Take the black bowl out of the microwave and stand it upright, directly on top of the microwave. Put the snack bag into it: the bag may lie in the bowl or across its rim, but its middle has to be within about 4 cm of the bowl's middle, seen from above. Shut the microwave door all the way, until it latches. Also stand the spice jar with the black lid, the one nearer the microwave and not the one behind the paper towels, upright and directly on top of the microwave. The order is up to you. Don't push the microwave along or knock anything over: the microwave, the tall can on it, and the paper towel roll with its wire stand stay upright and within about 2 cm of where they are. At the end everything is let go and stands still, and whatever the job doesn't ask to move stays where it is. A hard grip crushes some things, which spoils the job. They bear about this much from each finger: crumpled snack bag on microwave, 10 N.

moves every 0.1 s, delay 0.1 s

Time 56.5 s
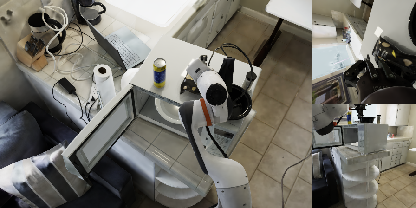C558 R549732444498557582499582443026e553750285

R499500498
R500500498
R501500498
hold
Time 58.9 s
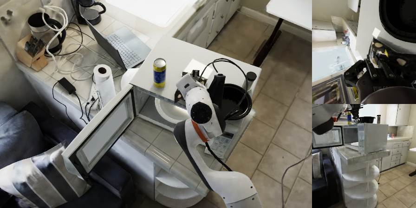C558 R541739431504557582494582444026e565747271

R492503475499507499500
R495503481498506499500
R497503483498506499500
R499503485498506499500
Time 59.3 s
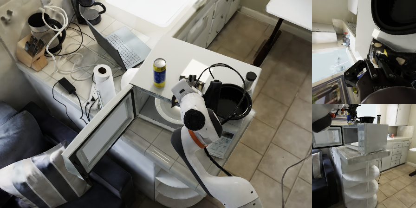C558 R538739426507556583492583444026e567745266

R499503485498505499500
R499503485498505499500
R500503486498505499500
R500503486498506499500
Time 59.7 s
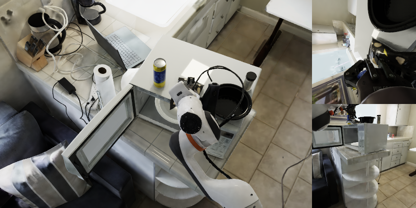C558 R537739423508556582491583445026e567743264

R500503487498506499500
R501503490498505499500
R503503492498504499500
R504503494498504499500
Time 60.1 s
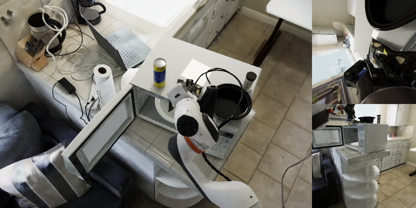C558 R535739420510556582490583445026e568742262

R505503495498504499500
R505503496498503499500
R505503496498503499500
R504503496498503499500
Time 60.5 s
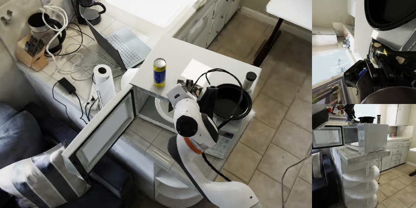C558 R535739420511556582489583445026e568742261

R504503497498502499500
R503503498
R502503499
R501503500
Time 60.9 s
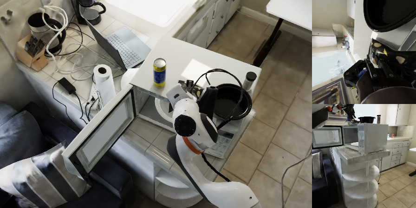C558 R536739419513557581489582444026e567741261

R501502501
R501502501
R500502501
R500502501
R500502501
R500502501
R500502501
R500502501
R500502501
R500485500
R500468500
R495462488503503499500
R489456477507505498500
R485458473509505497500
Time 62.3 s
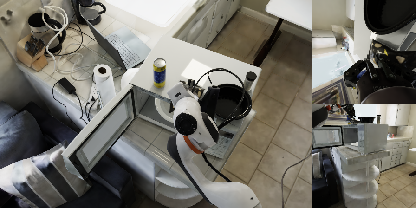C558 R537736417514558580487581443026e567740260

R484464463511508496540
R484470457512509495540
R484474456513509495540
R483484454514510495532
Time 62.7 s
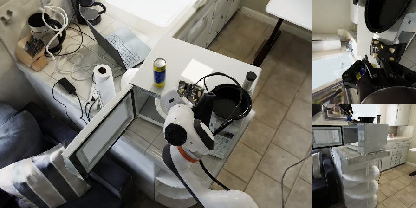C558 R534729408521552583486585450041e567735252

R482492454515510495524
R482497458514509495516
R485510469513507496507
R488519480512505496500
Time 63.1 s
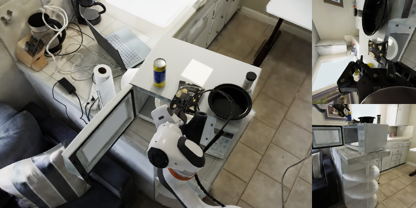C558 R531731396532543585485590460069e568731241

R491523488511503497500
R491514494509501498500
R492509498508500498500
R492505500508499498500
